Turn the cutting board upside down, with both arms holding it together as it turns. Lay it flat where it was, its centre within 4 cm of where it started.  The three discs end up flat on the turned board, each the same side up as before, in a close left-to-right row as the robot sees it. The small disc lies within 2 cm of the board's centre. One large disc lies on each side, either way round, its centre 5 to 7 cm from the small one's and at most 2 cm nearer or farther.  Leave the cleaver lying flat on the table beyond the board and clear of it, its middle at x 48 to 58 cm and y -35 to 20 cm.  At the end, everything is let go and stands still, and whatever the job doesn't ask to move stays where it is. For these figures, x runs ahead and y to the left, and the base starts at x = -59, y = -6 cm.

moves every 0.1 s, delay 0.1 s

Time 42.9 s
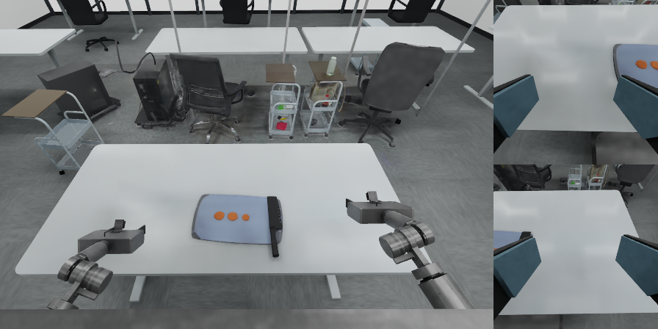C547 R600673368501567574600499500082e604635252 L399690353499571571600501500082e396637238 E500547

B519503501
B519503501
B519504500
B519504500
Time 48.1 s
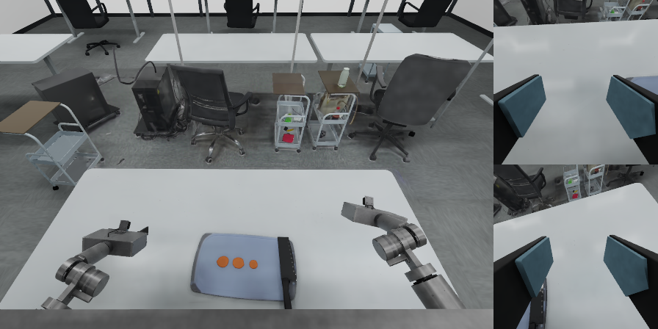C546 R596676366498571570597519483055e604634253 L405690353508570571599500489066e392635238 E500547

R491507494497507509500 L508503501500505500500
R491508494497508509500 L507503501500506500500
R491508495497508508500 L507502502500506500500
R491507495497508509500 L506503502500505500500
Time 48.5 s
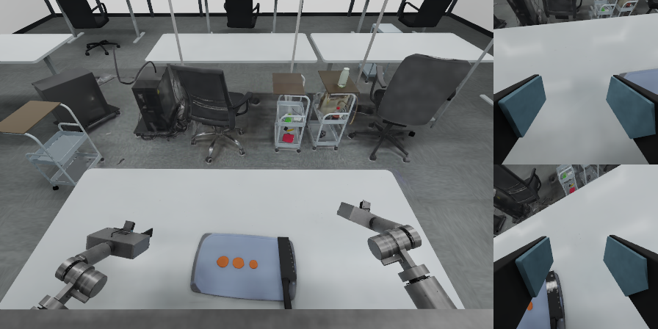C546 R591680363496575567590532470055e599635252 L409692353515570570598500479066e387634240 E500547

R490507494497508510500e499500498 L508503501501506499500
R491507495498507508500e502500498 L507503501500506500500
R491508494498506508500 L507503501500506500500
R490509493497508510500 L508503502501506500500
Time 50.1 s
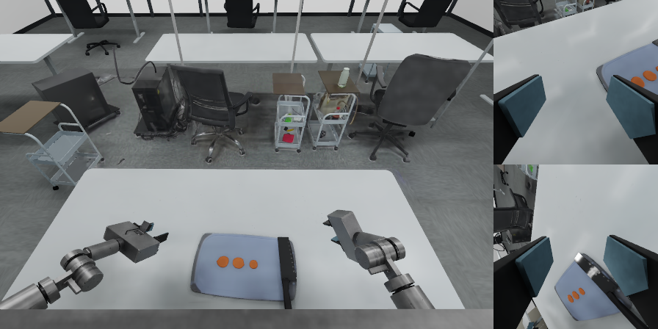C546 R576693354483580558543559431055e592635248 L422697355539568562585499448066e371627254 E500547

R490506496497506507500e504500500 L508503501500506499500
R488507495496507508500e506500500 L508503502500507500500
R492506496497504505500 L506502502501506500500
R492506496497504505500 L506502502501505500500
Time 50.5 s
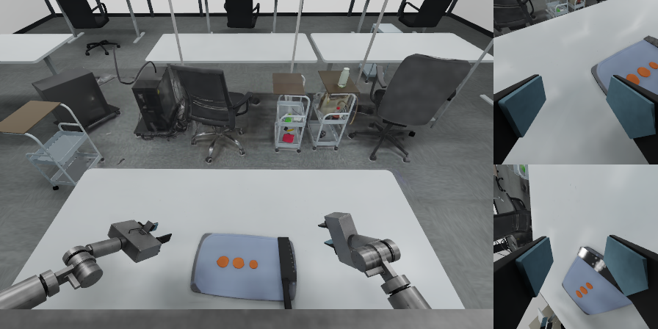C546 R572695352480580556531560426055e592635248 L425698355545568558580498440066e368623260 E500547

R489507496497506506500 L507504501500506500500
R487506496497506506500 L509503501500507500500
R488506495496505506500e505500501 L508503501500507500500
R488506496496504505500e509500503 L508503502501507500500
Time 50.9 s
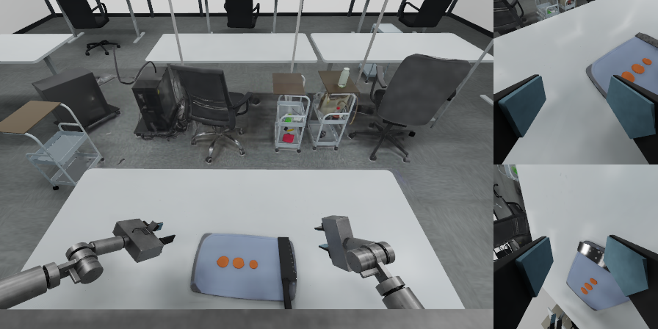C546 R567698350477581554519558421055e589635248 L429700355551567554574497433066e366619268 E500547

R489506497497504504500 L508504501501507500500
R488506497497505505500 L508503502500506500500
R488506497497504505500 L507503502500506501500
R489506497497504505500e504510503 L508503501500507500500
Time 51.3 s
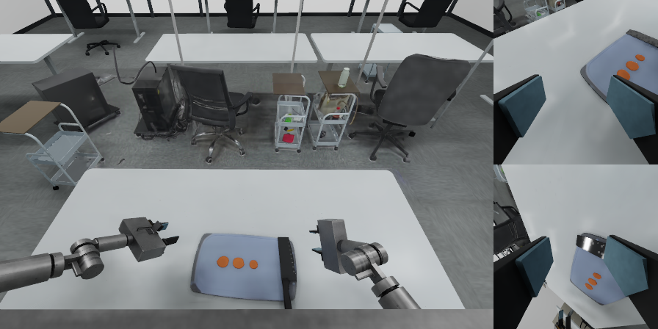C546 R563701348475582551510555417055e590635249 L433701356556567549567498426066e365613279 E500547

R488505497496504504500e506520503 L508502502500507499500
R487508498497503503500 L509505502500508499500
R488508497497503504500 L508506502500508498500
R487507497497503504500 L509504504500507497500
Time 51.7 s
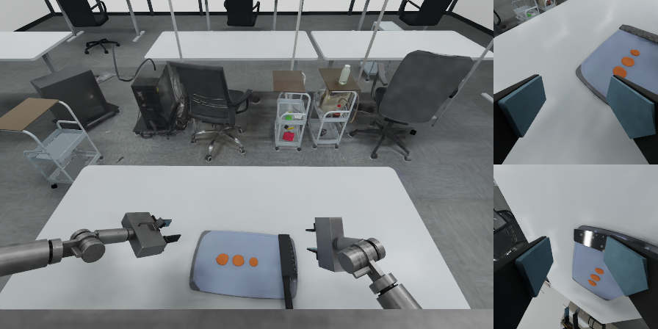C546 R557698348472583548502551414055e589635250 L435697356559568544561499420066e364609283 E500547

R487506498496503503500e505500506 L513501502500507496500e520523490
R488505498496503504500e508500507 L511501502501506498500
R489505498497502503500 L509502502500505499500
R488506498497503503500 L509503502500505499500
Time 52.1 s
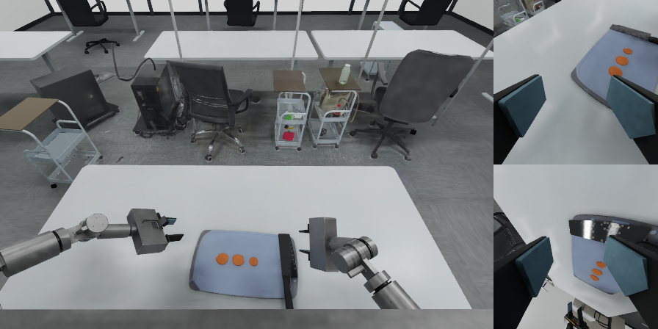C546 R551699346470584545495545411055e589634252 L439697357565566538552498414066e370614281 E500547

R487505498497502503500 L509503503501506499500
R487505498496502503500e504499508 L509503502501506499500
R487505498496503503500e507499509 L509504502500506500500
R489506499497502502500 L509503502500506500500
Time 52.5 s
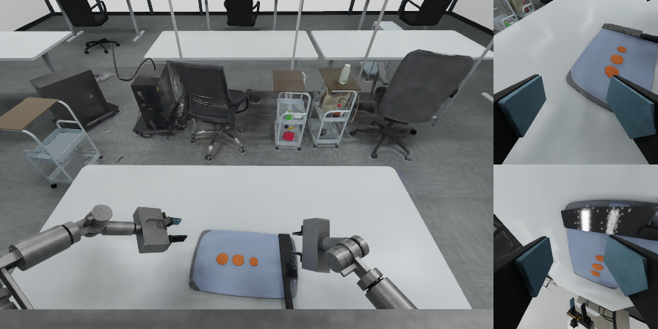C545 R545701345467585541489540409055e588634255 L442699357569566532543498410066e377616284 E500547

R488505498497502502500 L509502503501506499500
R487505498497502502500 L509503502501506499500
R486505498497502503500e502498509 L510502503500506499500
R487505498496502503500e505498510 L509502503500506500500
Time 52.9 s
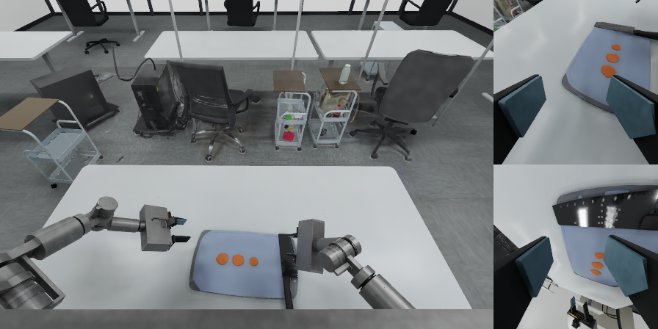C545 R540703344465585538485535408055e587633257 L446700357572565525534498406066e385615290 E500547

R488506498496502502500 L508503503500505500500
R487505499497502503500 L509503502500505499500
R492504500 L505503502501503499500
R493504500498502501500e506510507 L505503502501504500500
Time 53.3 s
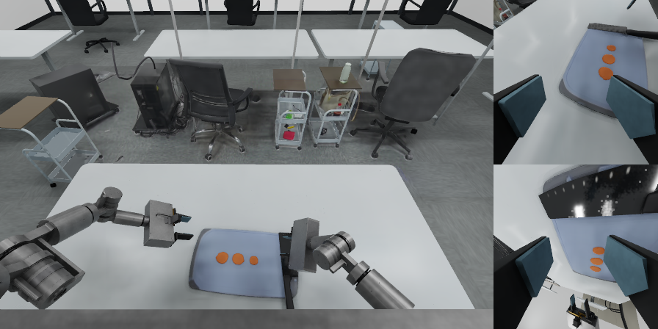C547 R538702342464586535480530407055e588632258 L452697357574564518526498403066e394610296 E500547

R489505498497503502500e506514509 L508504501500506500500
R487506498497501502500 L508505502500506500500
R488507499496502503500 L508504502501506500500
R486506500497502503500 L508504502501506499500e501516505
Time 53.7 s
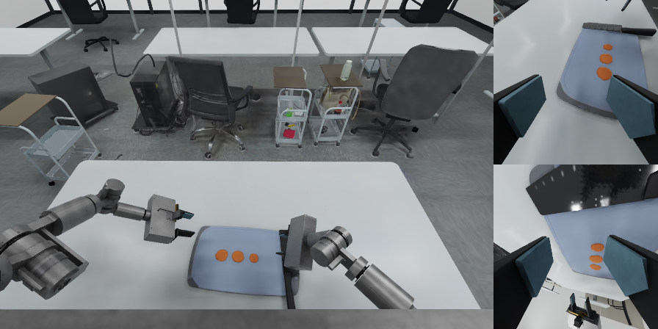C547 R529698341462587532476524406055e584631260 L450693358576564512517498402066e391607300 E500547

R487506499497502503500e502521509 L508505502500506499500e501518506
R492504499e508514509 L505504502500503500500
R494505500498501501500 L505504502501504500500
R490505499497502502500 L507504501500506499500
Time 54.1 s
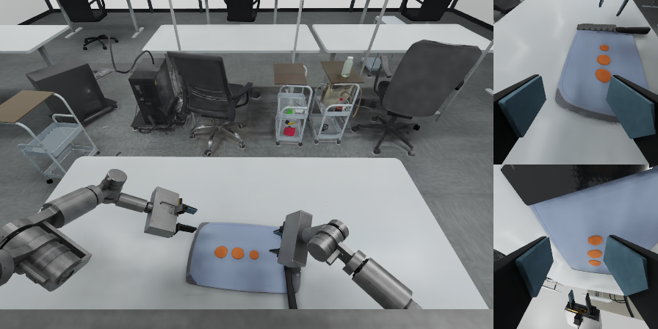C546 R521695339459586529473519406055e582634263 L450690356577563508511499401066e390608299 E500547

R487507499497502502500 L508506501500506499500
R487507499497502502500e502519512 L509504502501506500500e499516506
R488506499497502503500e506519513 L508504502501505500500e499516505
R490506499498502502500 L506505501501505500500
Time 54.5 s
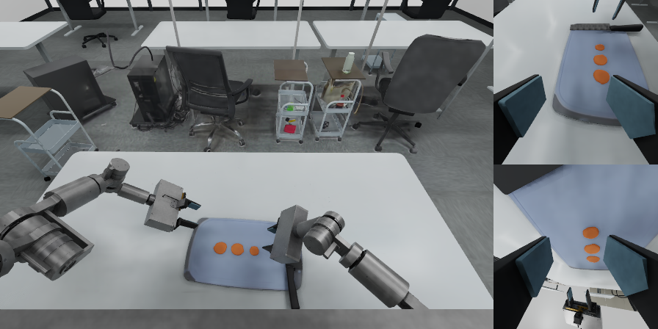C547 R515688337456586525470513405055e582632266 L454682355578563501502499400066e393603301 E500547

R492505499498502502500 L505504501500504500500
R492505499e504512510 L505504502500504499500
R493503499498501501500e506514513 L506502502500504499500
R494505500498501501500 L506503502500503500500e500514504
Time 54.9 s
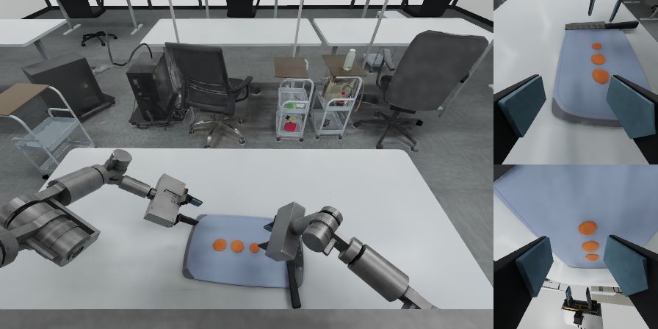C547 R511680339455586524467509406055e582627272 L456674359578563496496500400066e396595308 E500547

R494505500498501502500 L504504501500503500500
R494502499e503508508 L504502501500503499500
R494504500499501501500e505510510 L503503502501502500500
R495503500 L504502501501502500500
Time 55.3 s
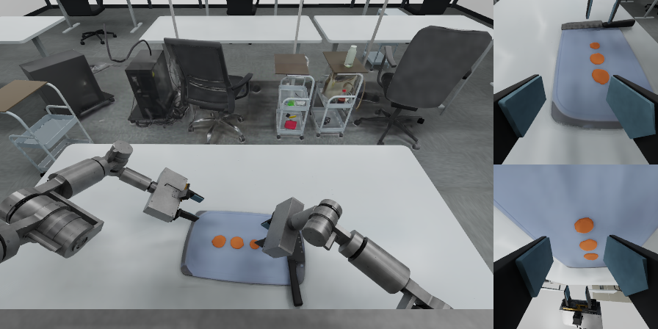C547 R509676337453585523465506406055e583627273 L459670358577563492491500400066e399593308 E500547

R496502500499501501500 L503501500500502500500
R496502499 L503501501499502499500
R496503500e506510511 L502503502500502499500
R497503500499501501500e508502511 L502503501
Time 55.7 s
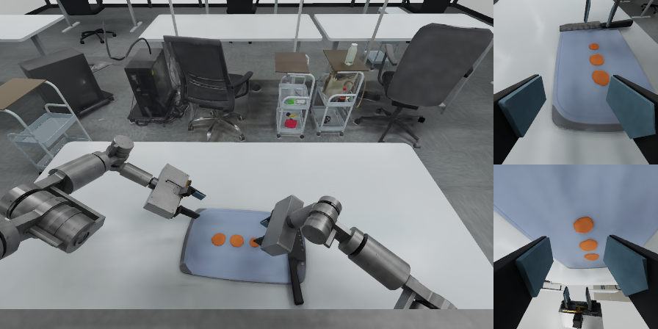C546 R508671334452585522464504407055e584624272 L461664355577562490488500401066e401589307 E500547

R499502500 L502501500500502500500
R498501500 L502501500
R498503500 L501503501
R498501500499500501500e505497507
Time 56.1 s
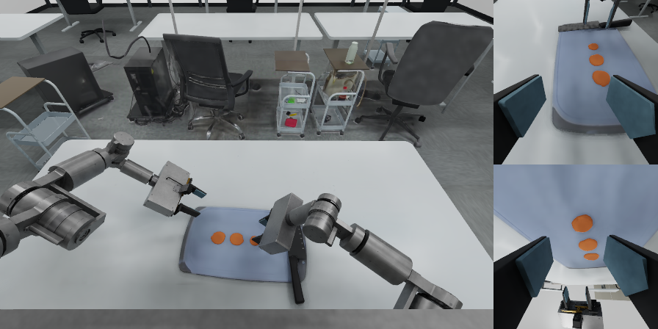C546 R507668338453585522463504407055e584621279 L460661359577562489486500401066e399587311 E500547

R498501500e507502510 L501501500500501500500
R499502501 L501501501
R498503500499501500500 L501502501
R498501499 L502500500500502500500
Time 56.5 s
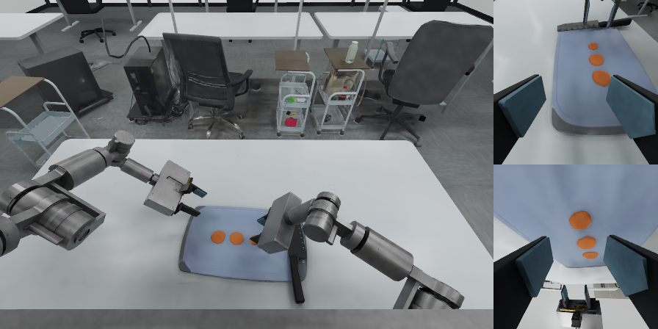C546 R505667338452585521463502407055e585620280 L460660359577562488485500401066e399587311 E500547

R497501500e504505508
R497502501500500501500e506501508 L501501501
R499501501
R499502500499501501500 L502500500500501500500
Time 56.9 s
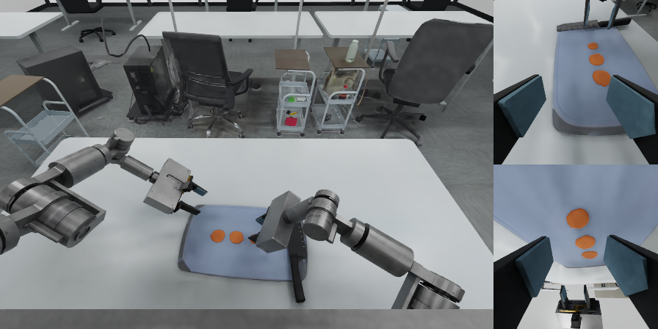C546 R506667338451585521463501407055e587621283 L462661359577562488484500401066e401588311 E500547

hold
hold
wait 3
L500501500e500501500
L499503500500500503500e499504499
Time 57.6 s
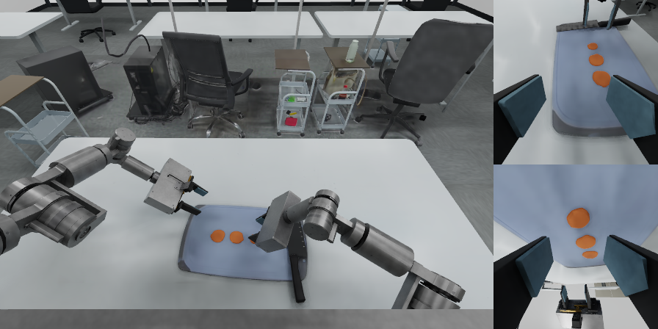C546 R505667338451585520462501407055e587621283 L462661359577563487484500401066e401588311 E500547

L497506499499501506500e497507497
L498508497499501507500e496509496
L499510497499500508500e493514494
L499511495500500510500e489518492
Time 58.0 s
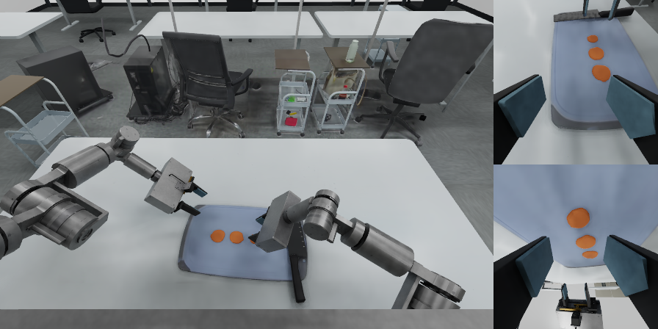C546 R506667338451585520462501407055e587621283 L462663358570570486483497401066e401591310 E500547

L499513492500500511500e491517492
L503511491501500511500e496516492
L506508490501500510500e496517491
L509507486502499509500e496518490
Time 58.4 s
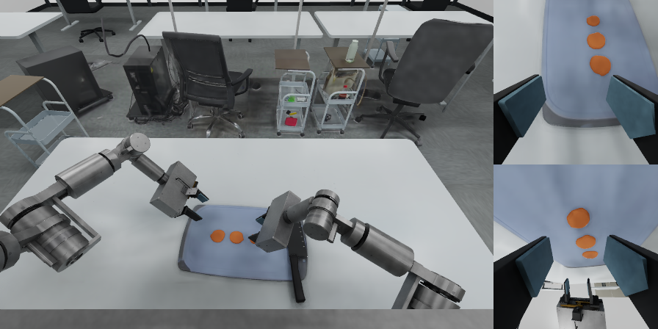C546 R505667338451585520462501407055e587621283 L463667355557581487485495401066e398598306 E500547

L512504484502498507500e493519488
L513503481502498506500e494517489
L515500482503498504500e495516489
L515499481503498502500e496515489
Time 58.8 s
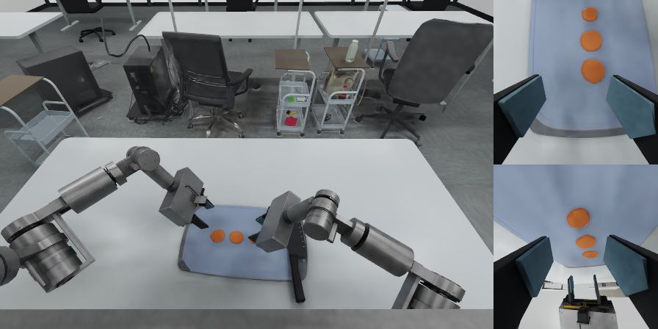C546 R505667338451585520462501407055e587621283 L469667348550586493488498401066e396605302 E500547

L514498481502497501500e496512491
L513496483e497509493
L509497487501499500500e499507495
L505499493e499505496
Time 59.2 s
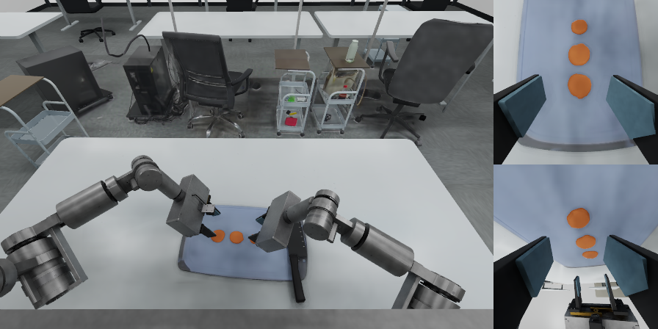C546 R505667338451585520462501407055e587621283 L474666342549587496491500400066e395609299 E500547

L502501497e500502499
hold
hold
hold
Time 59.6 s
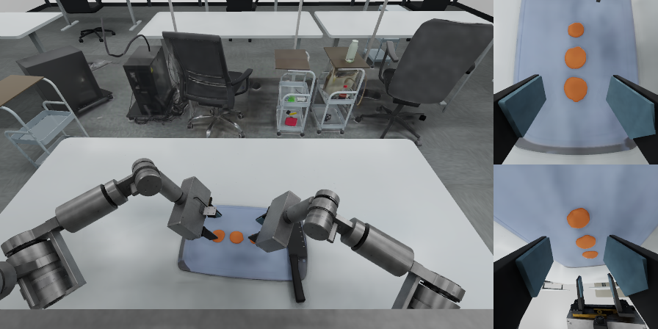C546 R505667338451585520462501407055e587621283 L475666340549587496491501400066e395610298 E500547

hold
R498504500 L501505500
R497508501 L503509500
R497510501 L504511500
R497510500 L504511500
R497510500 L504511499e511509494
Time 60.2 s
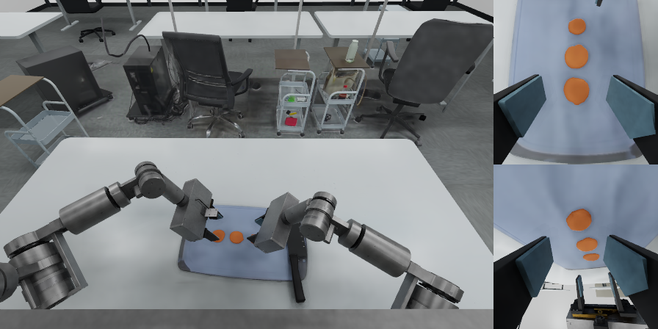C546 R505670339451585520462500408055e586621282 L476669340549587497492501400066e396611297 E500547

R496509501e502497505 L504511499e512509493
R497510500e502496506 L505511499
R498510500 L504511500
R499510500 L503510500
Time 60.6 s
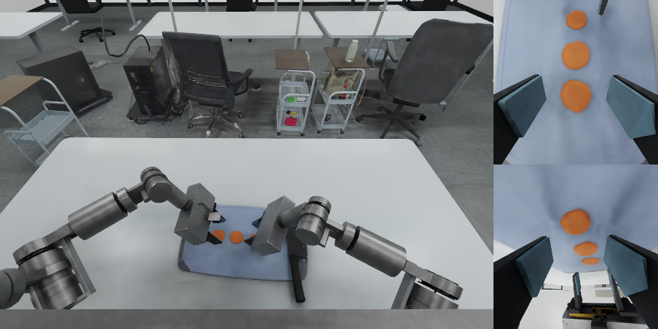C546 R503675339451585520462500407055e586620283 L477674340549587496492501400066e400613295 E500547

R499510500 L501511500
R500509500 L500510500
R500507500 L500508499
R500504500500500499495e503498504 L500504500500500500495
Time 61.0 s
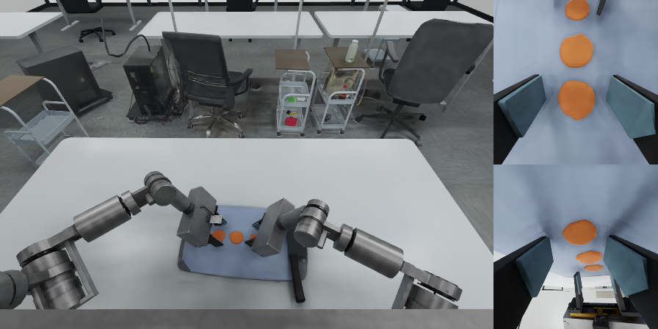C546 R503678339451585521462500408055e586620283 L478678340549587496492501400066e401614295 E500547

R500501500500500499495e503498504 L500501500500500500495
R500500500500499500494 L500501500500500500494
R500501500500500500494 L500501500500500500494
R500501500500500500494 L500501500500500500494
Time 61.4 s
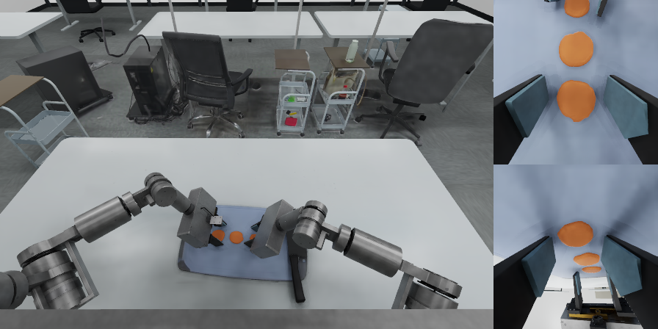C546 R502679338451585520463500407048e586620283 L478679340549587496492500400059e401614295 E500547

R500500500500500500494 L501500500500500500494
R500501500500500500494 L500500500500500500494
R500501500500500500494 L500501500500500500494
R500500500500500500494 L500501500500500500494
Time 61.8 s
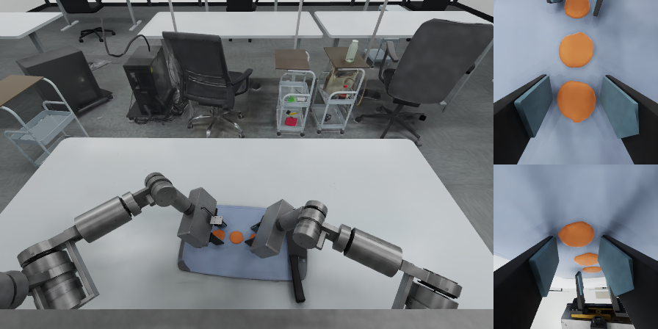C546 R502679338451585520462500407040e586620283 L478678340549587496492501400049e401614295 E500547

R500500500500500500494 L500500500500500500494
R500501500500500500494 L500501500500500500494
R500501500500500500494 L500501500500500500494
R500501500500500500494 L500501500500500500495
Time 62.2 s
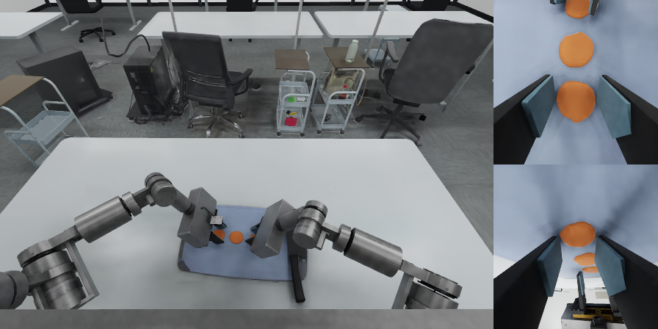C546 R502679338451585520462500407034e586620283 L478678340549587496492501400044e401614295 E500547

R500500500500500500494 L500501500500500500495
R500500500500500500495 L500500500500500500507
R500501500500500500507
R500497500 L500496500
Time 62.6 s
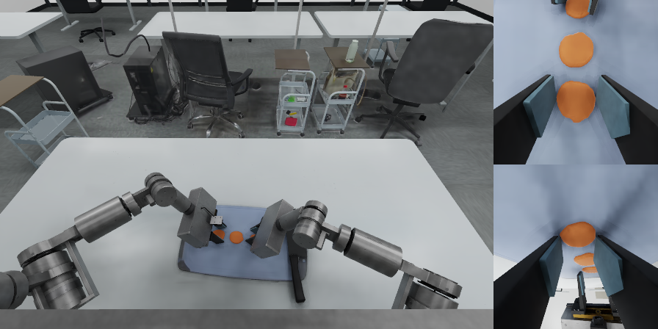C546 R502679338451585520463500407032e586620283 L478678340549587496492501400043e401614295 E500547

R500492500 L500492500
R500490500 L500491500e502502499
R500490500 L500490500e502502499
R500490501 L501490500
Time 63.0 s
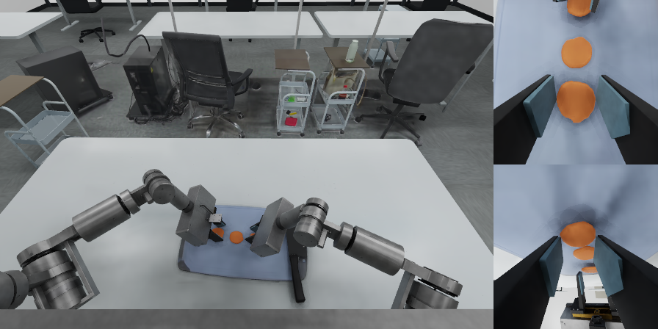C546 R502675338451585520463500407032e587619284 L478675340549587496492501400043e401614295 E500547

R500490501 L501490500
R500490500e505495507 L500491501
R500491500e506495508 L500491501
R500496501 L500495500
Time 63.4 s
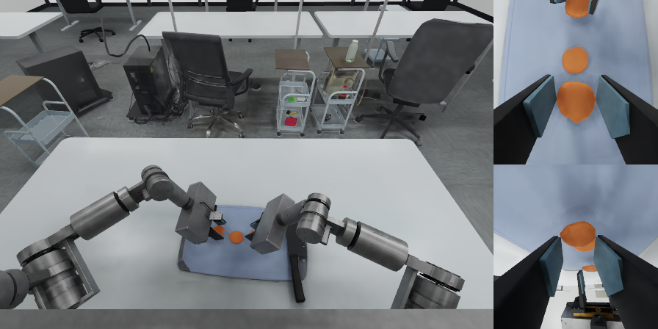C546 R502671338451585520462500407032e588618286 L478671340549587496492500400043e401614295 E500547

hold
hold
hold
R506500500 L494501502500497500500
R512500500 L488501504500495500500
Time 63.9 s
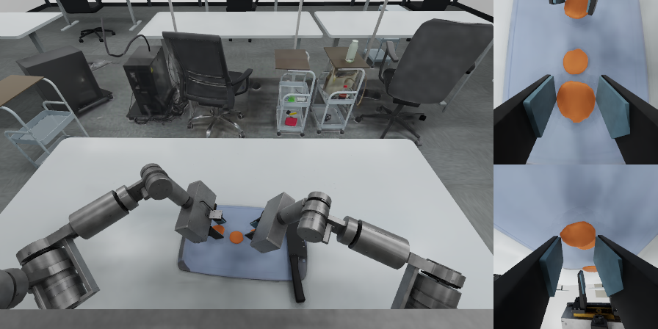C546 R502670338451585520462500407032e589617287 L478670340549587497492501400043e400613295 E500547

R514501500 L487501504500494500500
R514502500 L487501505500494500500
R514502500 L487501504499494500500
R514501499 L487501504500494500500
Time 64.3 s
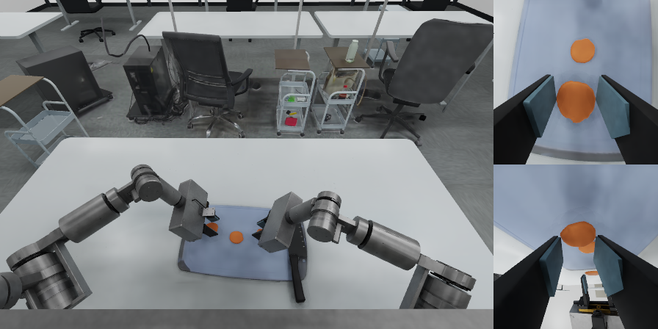C546 R508670339451585520462501407032e593618286 L472670342550587501501500400043e396615293 E500547

R514501499 L487502504500494500500
R514501500 L486502504500494500500
R513501500 L487501505500494500500
R513501500 L487501505500494500500
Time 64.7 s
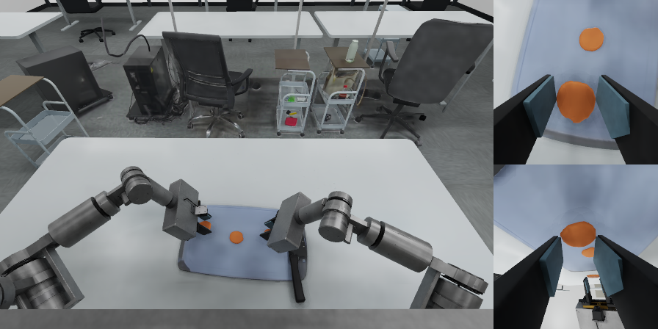C546 R514670338451585520462500407032e598619285 L467670344549587505510500401043e392616291 E500547

R514501500 L487501504500494500500
R514502500 L487501504500494500500
R509501500 L492501503500497500500
R508501499 L492501503500497500500
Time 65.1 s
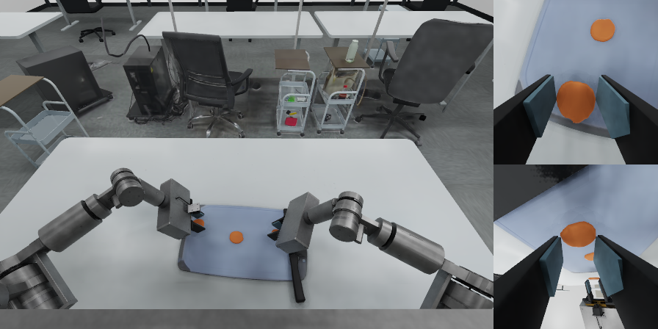C546 R520670338451585520462501407032e603619284 L461670346548587510519501402043e389617289 E500547

R512501499 L489501504500494500500
R514502500 L487501504500494500500
R514501500 L487501504500494500500
R514501500 L487501504500494500500
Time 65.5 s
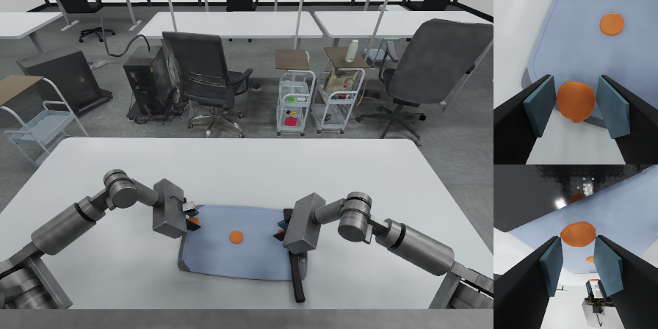C546 R525670338451585520462500407032e607620283 L456670348547587514528501404043e386618287 E500547

R513501500e507504493 L487501504500494500500
R508501500e503504494 L492501503500496500500
R507501499 L492501503500497500500
R512501499 L489501504500495500500
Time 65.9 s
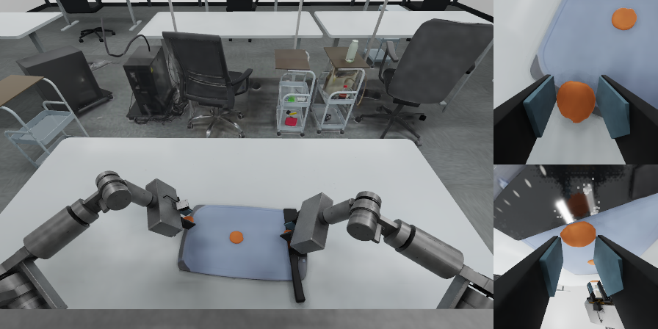C546 R530670338451585520462500407032e610620281 L452670350546587517534501406043e384619285 E500547

R514501500 L487501504500494500500
R514501500 L487501504499494500500
R513501499 L486502505499494500500
R513502499 L487501505500494500500
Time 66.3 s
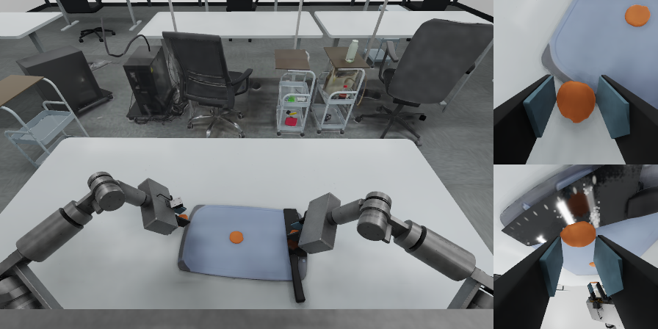C546 R535670338451585520462500407032e614620280 L447670351545587521542500409043e382620283 E500547

R509501500 L492501502500496500500
R509501500 L492501502500496500500
R512501500 L489501504500495500500
R513501500 L487501504500494500500
